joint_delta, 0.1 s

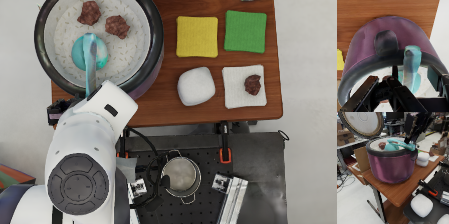R joints -6 -26 38 -163 33 162 1, 406 183 244, 38 12 -92, -7 99 10, 47. Camera 328 50 1003, 7 -2 -100, 0 -100 2

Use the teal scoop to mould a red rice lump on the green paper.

R515528496492515530498501
